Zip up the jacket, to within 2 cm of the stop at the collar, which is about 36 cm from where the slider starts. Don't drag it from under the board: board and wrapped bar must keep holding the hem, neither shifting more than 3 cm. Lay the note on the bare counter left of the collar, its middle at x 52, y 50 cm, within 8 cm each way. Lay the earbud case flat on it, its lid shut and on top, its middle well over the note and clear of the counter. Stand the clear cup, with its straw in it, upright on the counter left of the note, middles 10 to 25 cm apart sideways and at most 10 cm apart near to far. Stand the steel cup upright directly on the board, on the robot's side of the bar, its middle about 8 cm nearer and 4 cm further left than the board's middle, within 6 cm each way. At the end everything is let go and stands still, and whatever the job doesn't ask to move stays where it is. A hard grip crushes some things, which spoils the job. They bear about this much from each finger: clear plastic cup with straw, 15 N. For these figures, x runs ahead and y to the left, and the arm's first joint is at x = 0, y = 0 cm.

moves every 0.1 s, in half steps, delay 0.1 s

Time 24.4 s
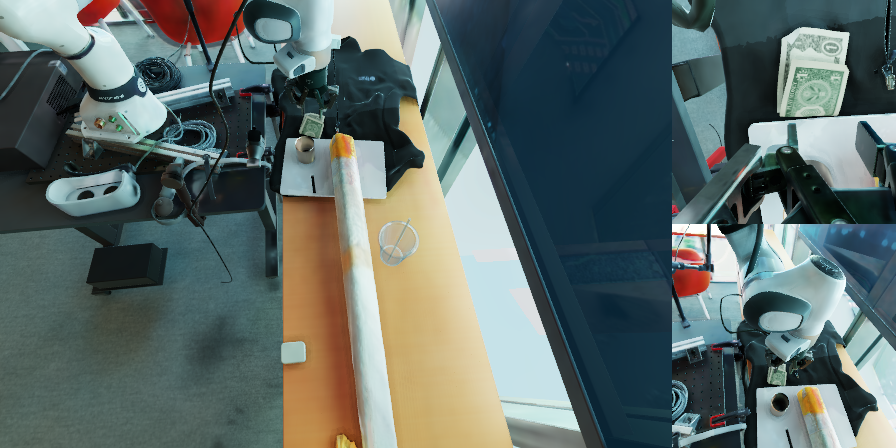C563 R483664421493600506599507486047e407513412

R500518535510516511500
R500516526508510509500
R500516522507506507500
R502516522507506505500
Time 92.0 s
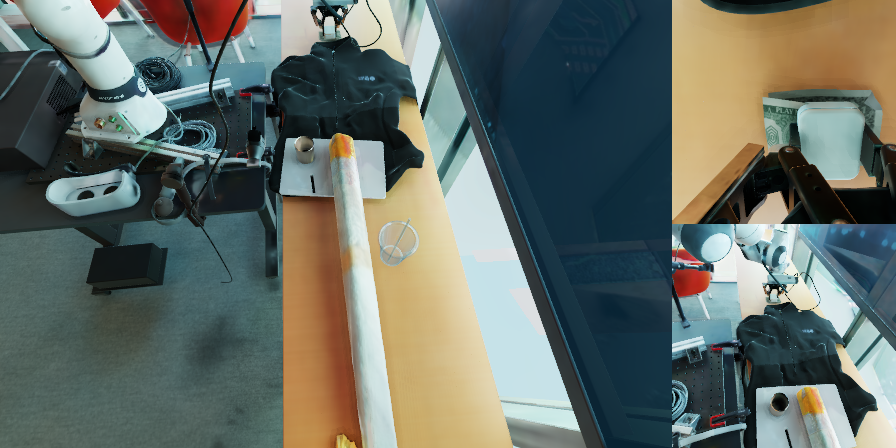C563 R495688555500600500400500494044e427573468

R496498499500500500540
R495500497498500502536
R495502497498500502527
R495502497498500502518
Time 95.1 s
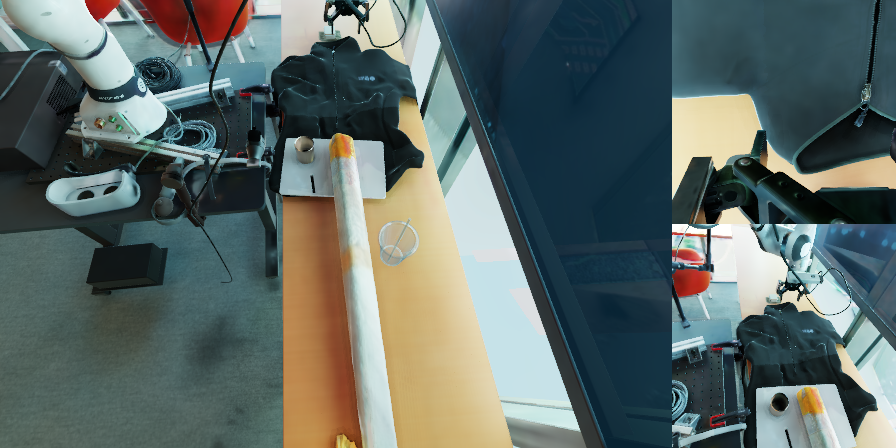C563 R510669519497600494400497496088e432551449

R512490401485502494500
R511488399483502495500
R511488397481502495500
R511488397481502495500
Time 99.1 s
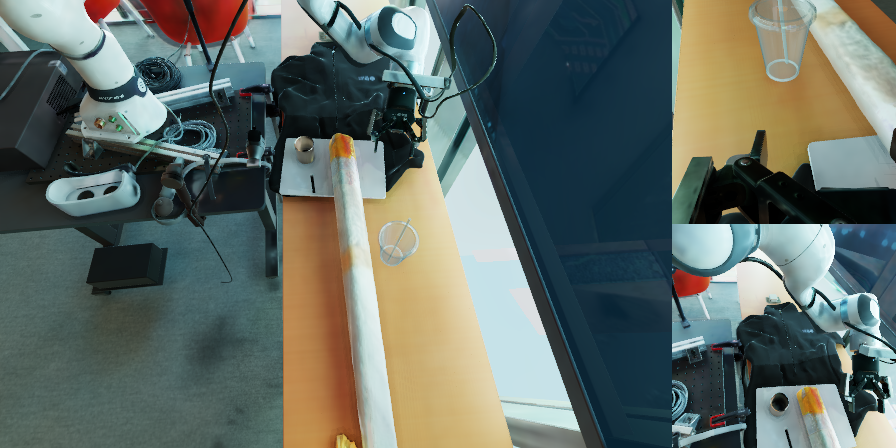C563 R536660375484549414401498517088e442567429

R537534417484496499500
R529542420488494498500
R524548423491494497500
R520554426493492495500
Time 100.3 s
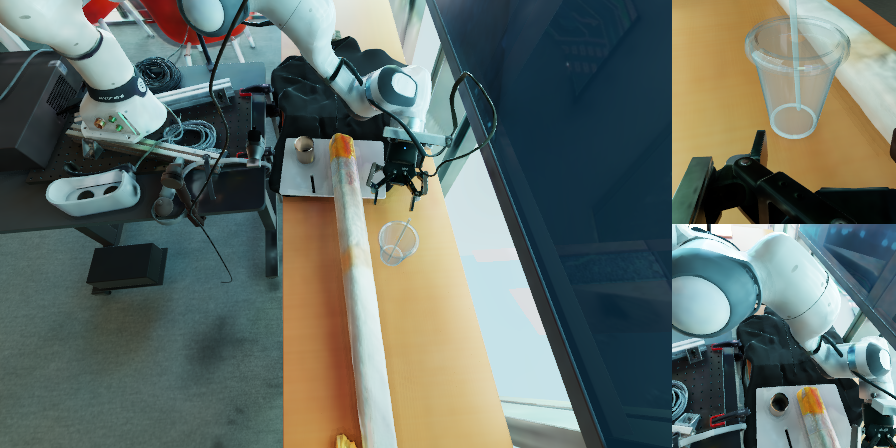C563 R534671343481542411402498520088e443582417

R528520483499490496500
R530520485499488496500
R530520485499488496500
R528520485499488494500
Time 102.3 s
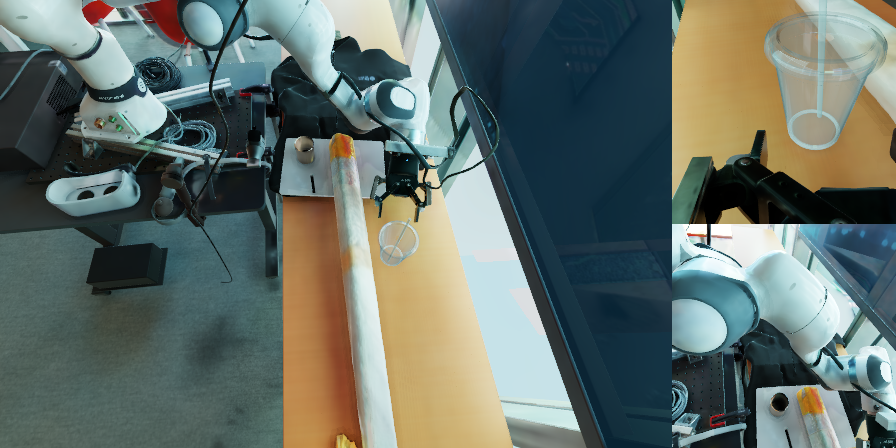C563 R538674337486542410401500515088e443587414

hold
hold
hold
hold
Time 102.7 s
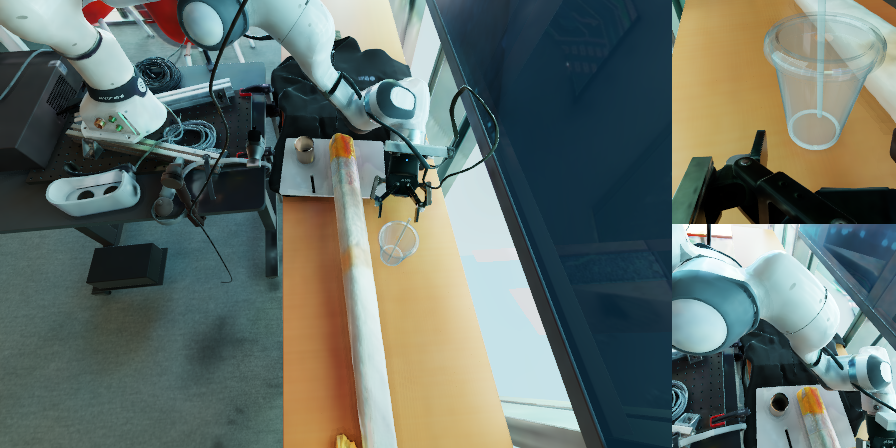C563 R538675337486542410401500515088e443587414

hold
hold
hold
hold
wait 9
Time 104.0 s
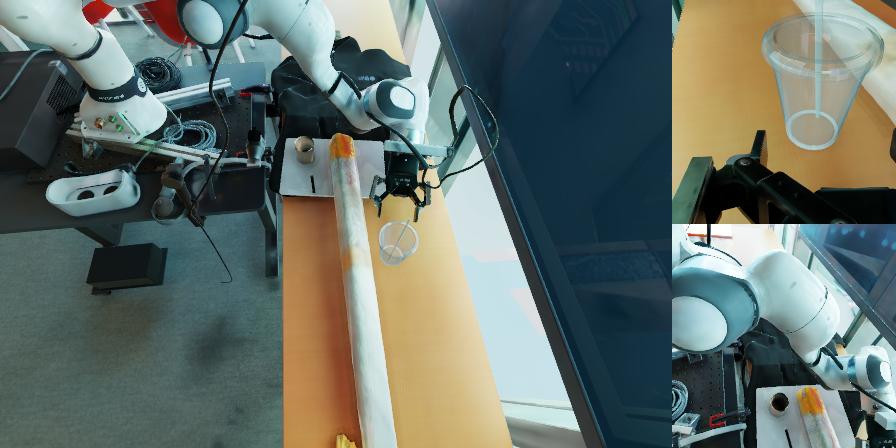C563 R537674337486542410401500515088e443587414

hold
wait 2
R502504486
R501506471
R499508460
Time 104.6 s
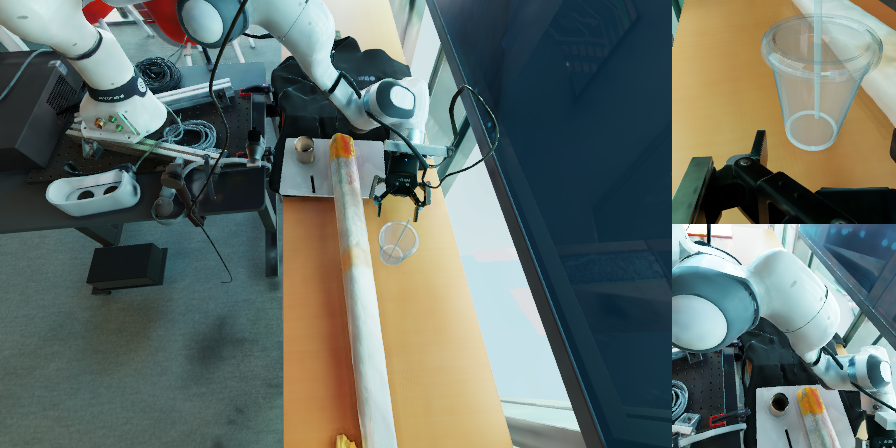C563 R537674337486541410401500515088e443586414

R500510449
R502514449
R502516453
R504516461
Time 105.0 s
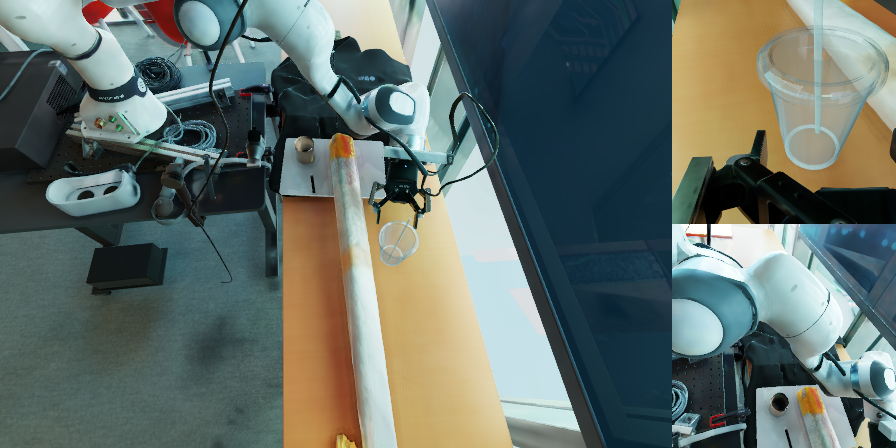C563 R536674331485542410401501517088e443586412

R505516467
R507516468
R507516468
R507516468
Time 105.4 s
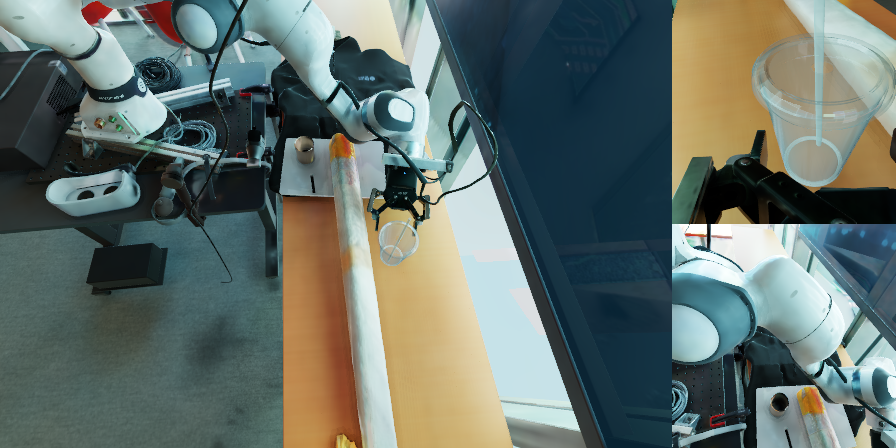C563 R535674327485542410401501517088e443586410

R507516468
R508514472503496504500
R510514474503494504500
R510514474503494504500
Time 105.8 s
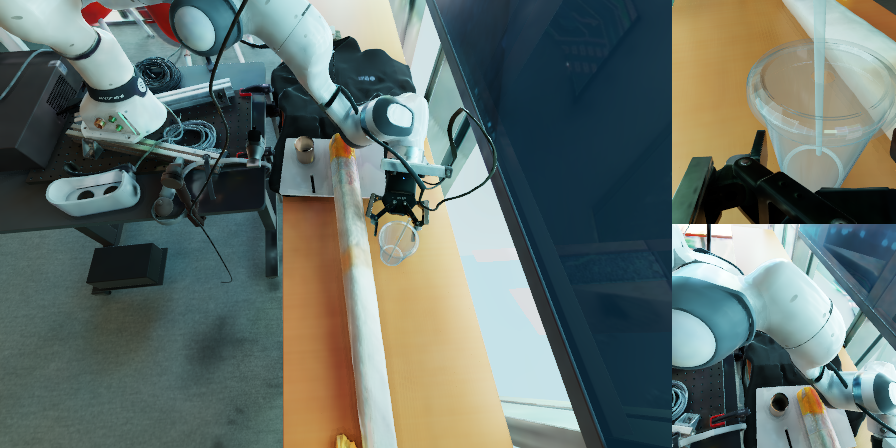C563 R534675324485542410401501517088e442587408

R510512476
R509512480
R510512486
R511512490
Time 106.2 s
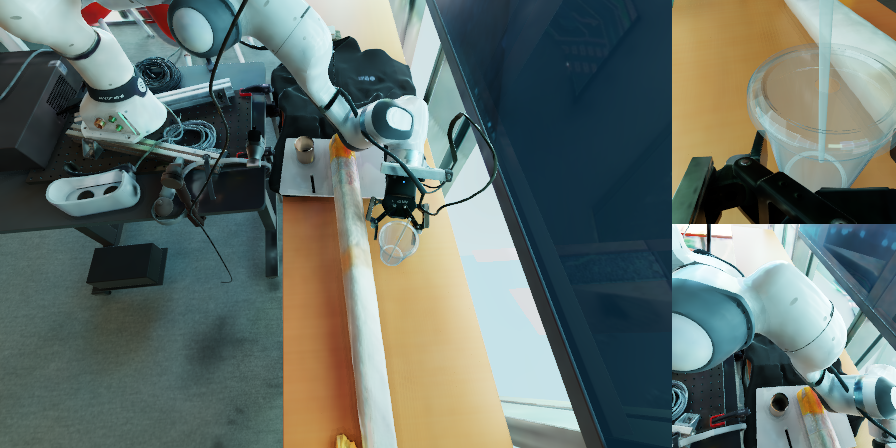C563 R534675322486542411401501516088e442587407

R511512490
R511510490
R513504492
R513498496
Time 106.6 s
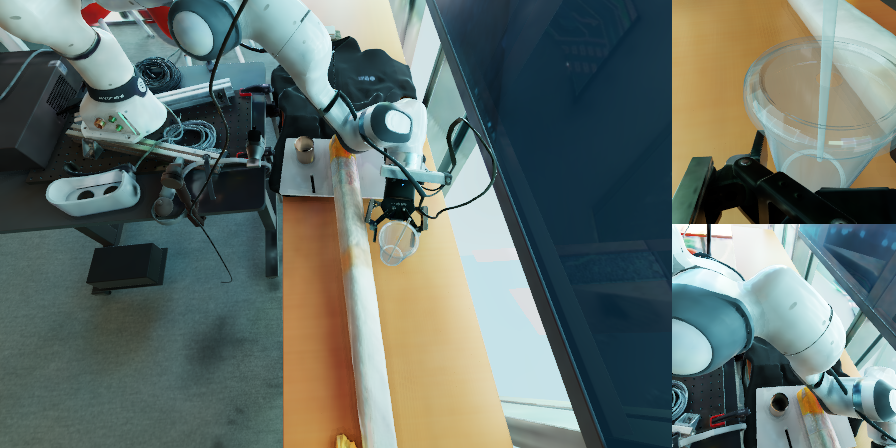C563 R534677321486543411401499515088e442588406

R514494500
R511494502
R504496501
hold
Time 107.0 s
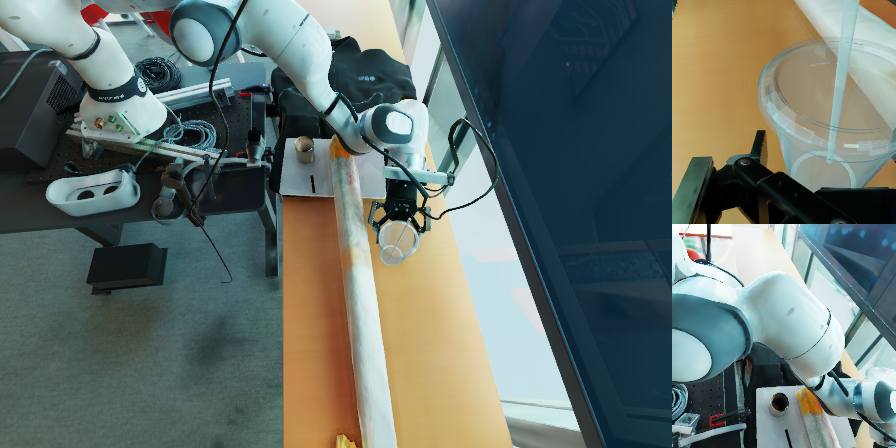C563 R536677320487543410401499514088e442590406

R494500501
R494500501
R494500501
R494500501
R494500501
R494500501
R494500501
R494500501
R494500501
R494500503
R496500503
R496500503
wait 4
R498498502
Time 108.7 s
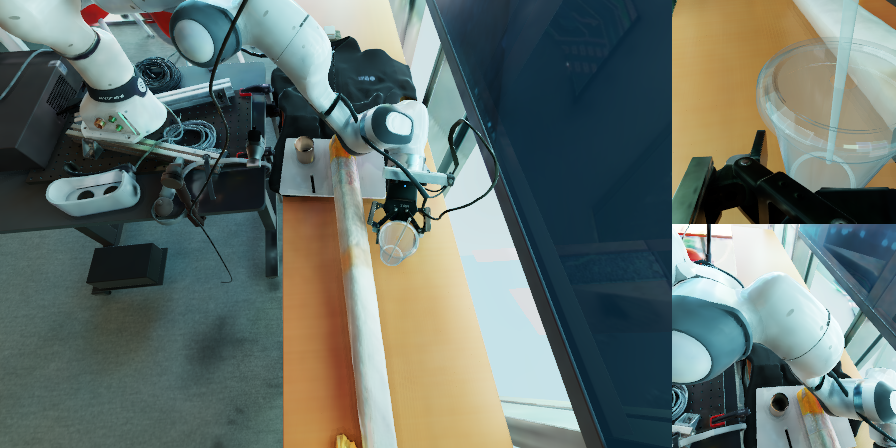C563 R535677320487542410401499514088e442591406

R498498502500502498490
R498498502500502498490
R500498502500502498493
R500498502
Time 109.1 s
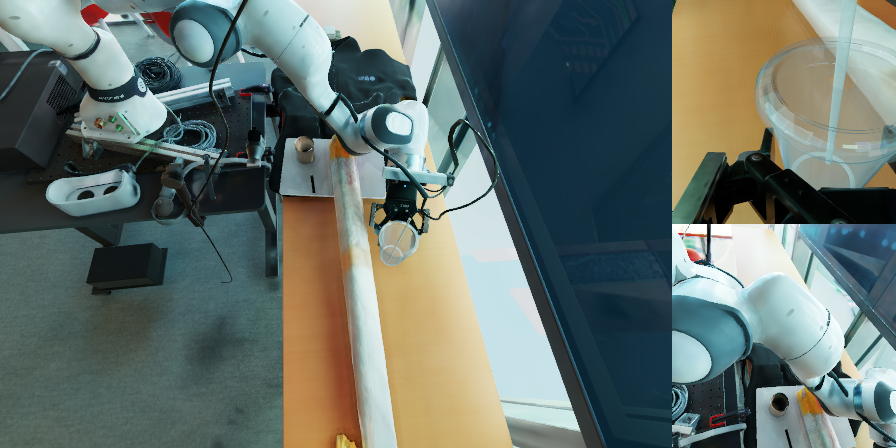C563 R535677320487542410401499515078e442591406

hold
hold
hold
hold
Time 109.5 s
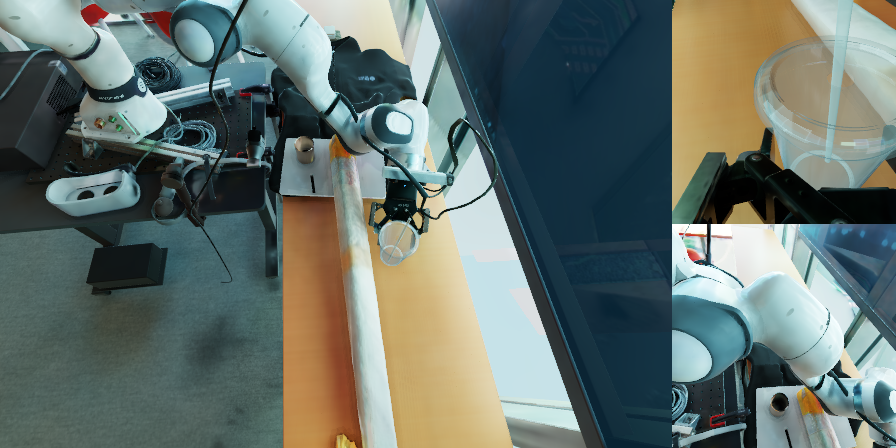C563 R535677320486542410401500515078e442590406

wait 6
R500488500
R500476500
R500458500
R498444500
R494428501
R492416501
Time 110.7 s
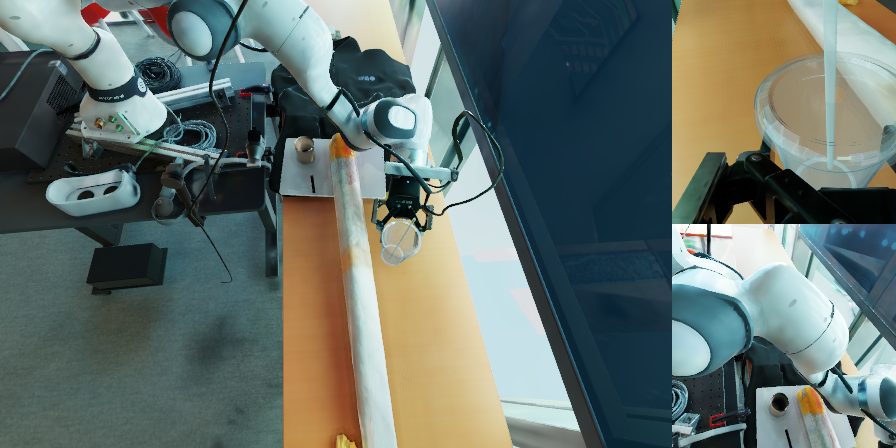C563 R536671320486543411401501516078e442586406

R490408504
R490406504501496506500
R488410504501496506500
R488414502499496506500
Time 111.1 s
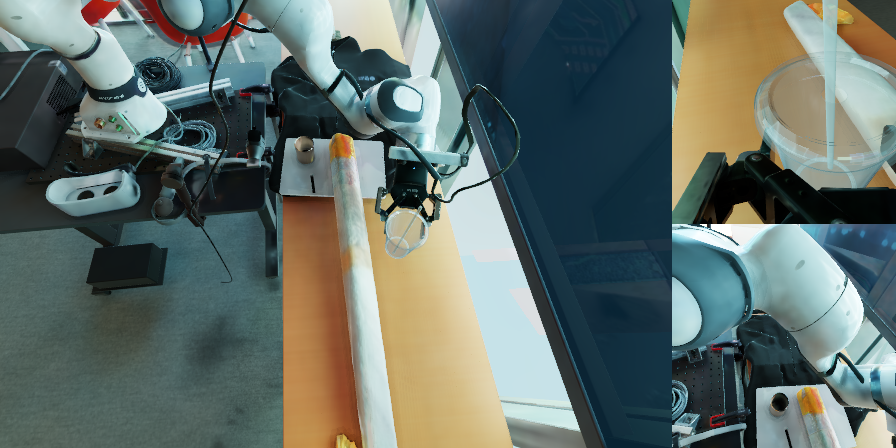C563 R537659320486543411401503517078e442576408

R488442500499496506500
R488466500499494508500
R490488500499494508500
R492498499499494508500
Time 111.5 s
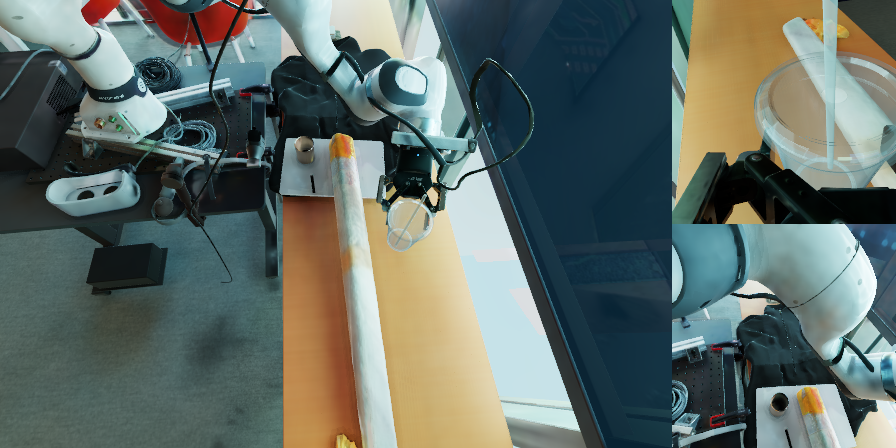C563 R536650321485543411402503517078e442568409

R496500499497494507500
R500496498497494507500
R502494498499494504500
R504492497
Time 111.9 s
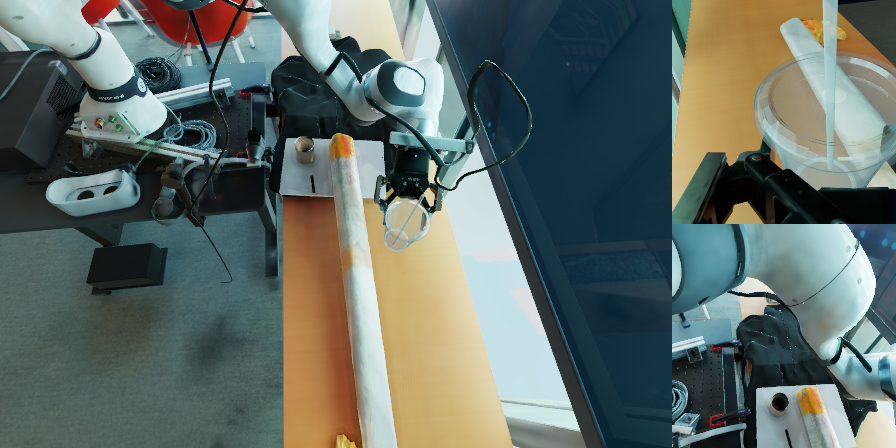C563 R535650321485542411401500517078e442567409

R504494497
R504498497
R504502499
R504504499
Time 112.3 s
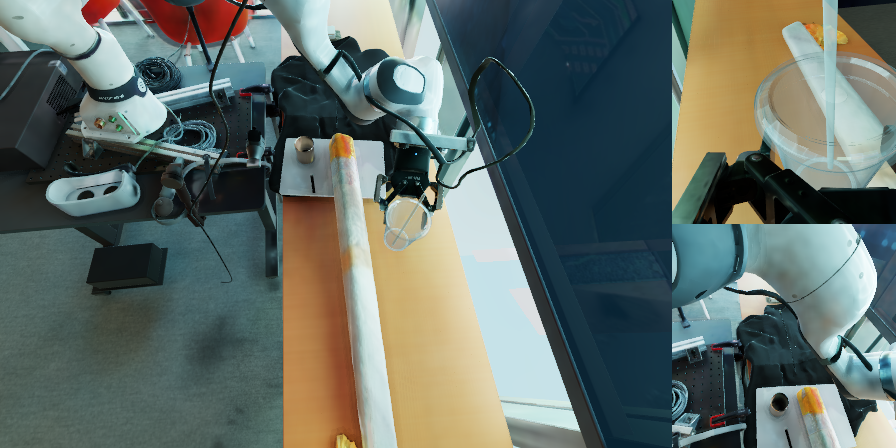C563 R535649321486542410401499515078e441565409

R502504500
hold
hold
hold
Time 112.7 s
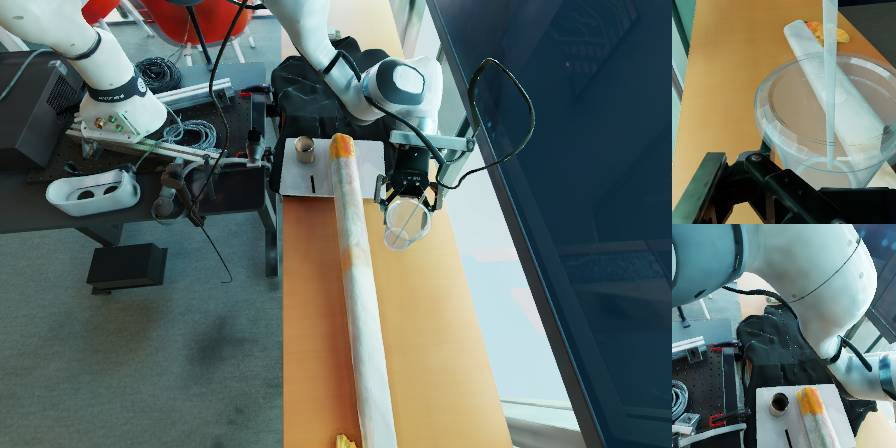C563 R535649321486543411401499515078e441565410

hold
R490490514
R480478528
R466466550500504498500
R453458569500506498500
R446454578500510498500
R437462586498518498500
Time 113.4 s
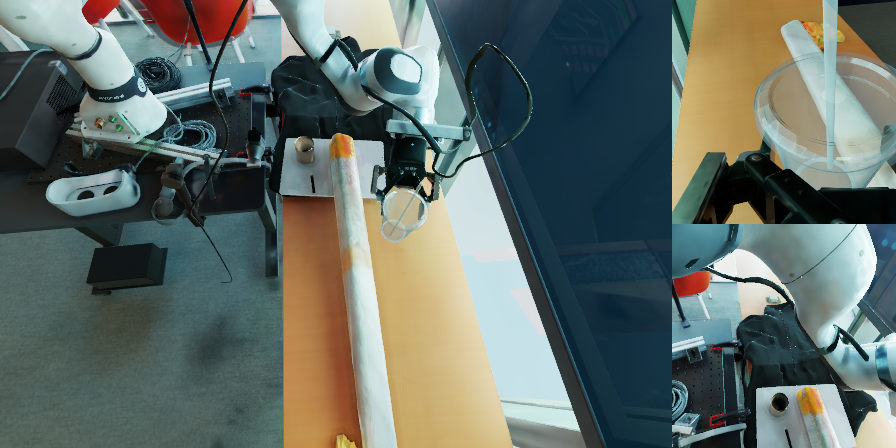C563 R533646327487543411401499514078e440559413

R432472590498524498500
R432486592500530498500
R433496596500534498500
R435498596502536500500
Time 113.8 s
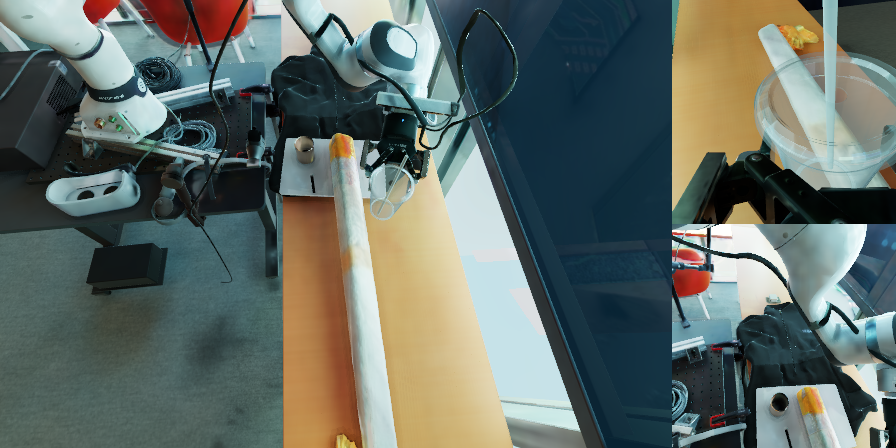C563 R526642339480542411403499522078e438552419

R441500593502536498500
R443500595502536498500
R447498594502538498500
R451496593502538498500
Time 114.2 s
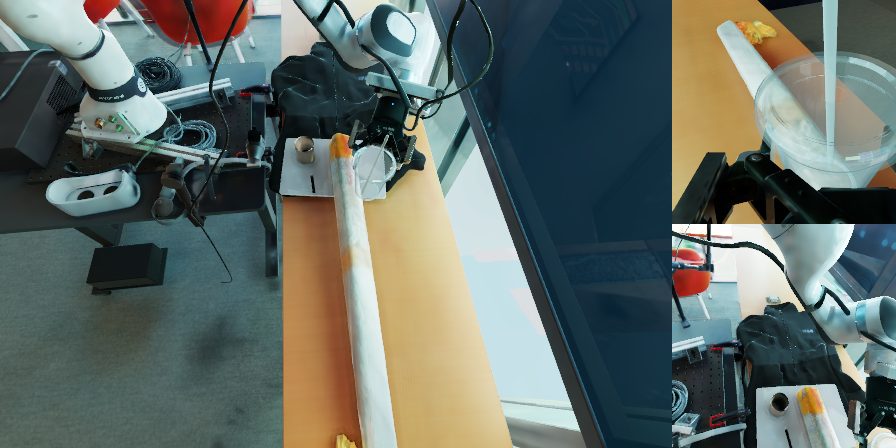C563 R517642352467541415407499536078e438551424

R455498595500538498500
R457500596500538498500
R459504596500538498500
R462508598500538498500
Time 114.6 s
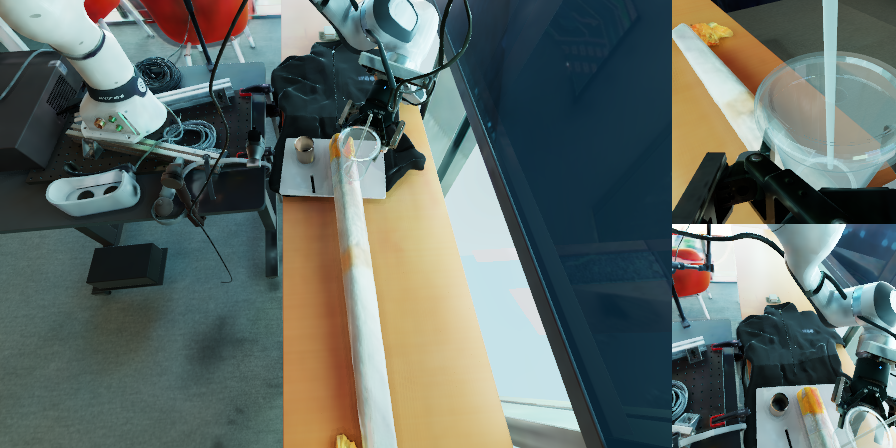C563 R510640365454542422413499550078e438552427

R462512598500538498500
R464514597500538498500
R462514598500540500500
R462514600500540500500
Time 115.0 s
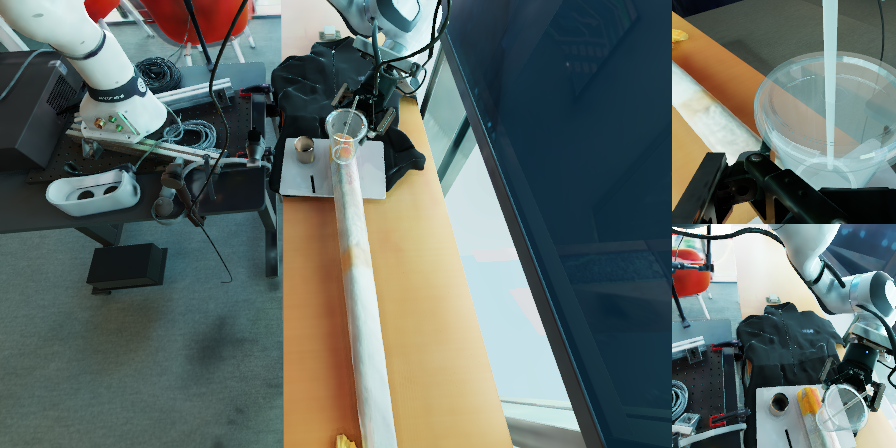C563 R503640378443542430422500563078e438554430

R464514599500540500500
R464514601500538500500
R465512603500538500500
R465512603500538500500
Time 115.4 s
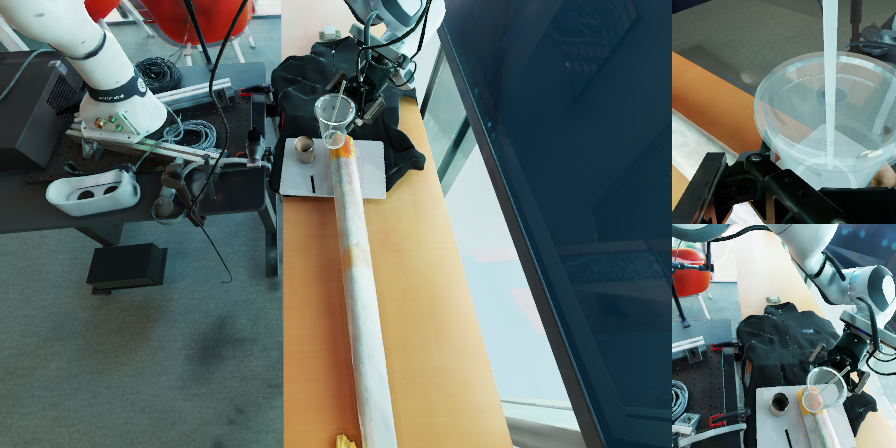C563 R497640390432542440434500575078e439558432

R465512605500538500500
R465512607500538500500
R467512607500538500500
R468510609500538502500
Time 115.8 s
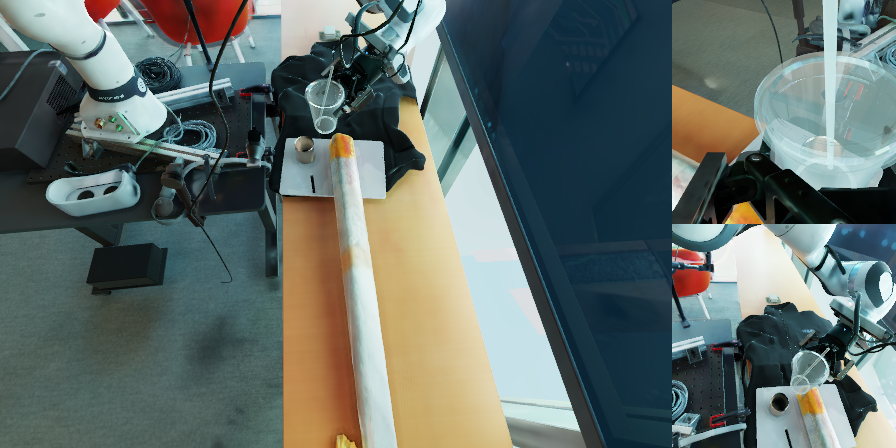C563 R491641404423542452447500585078e440560433

R470510609500538502500
R471510606500538502500
R473510608500538502500
R474508610500538502500
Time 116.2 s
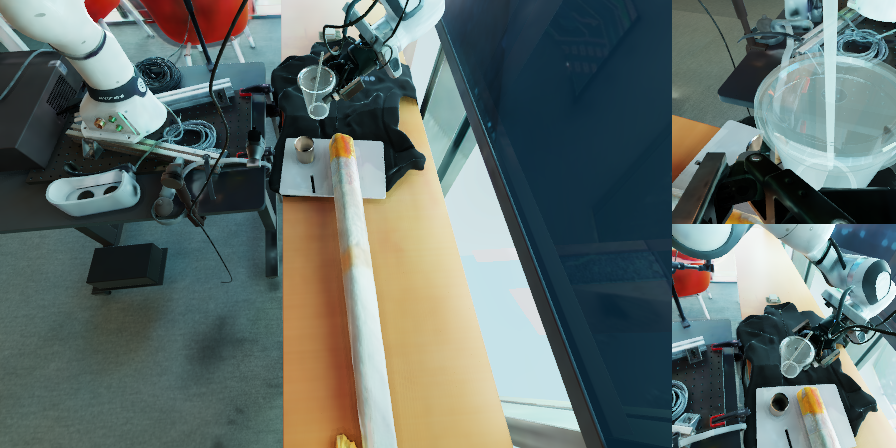C563 R485642418417543465462501592078e440562434

R475508608503536504500
R476506610503536504500
R478506609503536504500
R479504607503536504500
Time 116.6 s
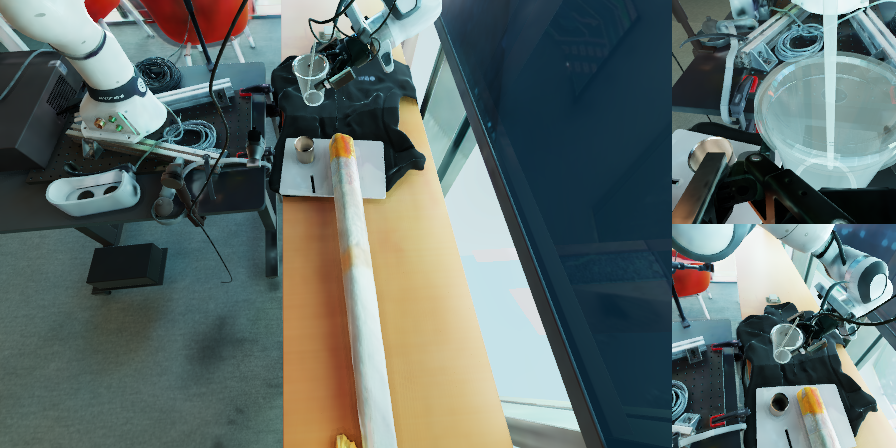C563 R481643433413544479477501597078e440563435

R479504607501536506500
R477502607501538506500
R477504605503536506500
R479506605503538506500
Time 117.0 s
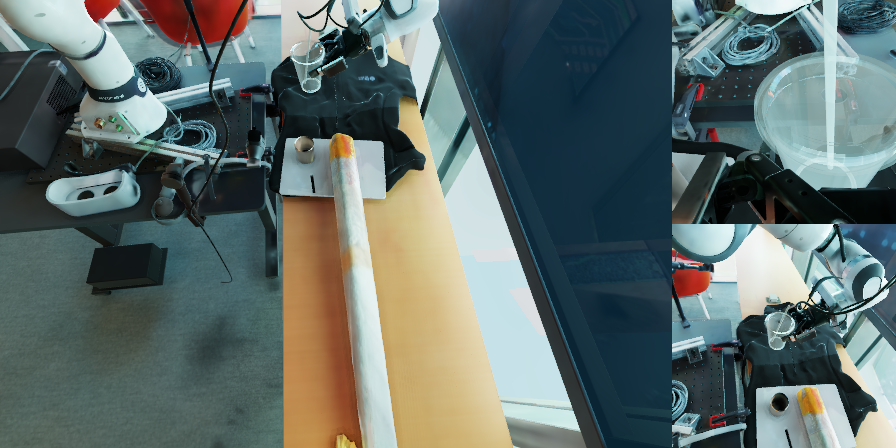C563 R479644447410544493493501600078e440563435

R483506606503538504500
R483500606503538504500
R486496608502538502500
R488494608502538502500
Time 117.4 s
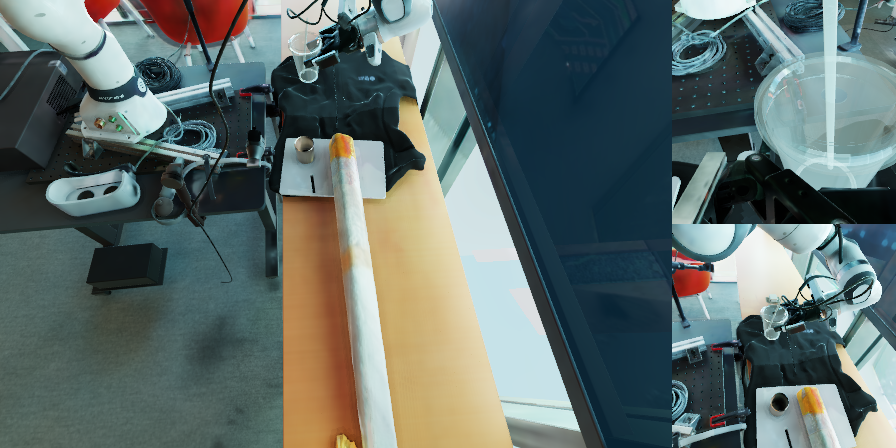C563 R477646462410543508510501600078e440562436

R487492606502536502500
R490492607503536504500
R490494609503538504500
R492496607503536504500
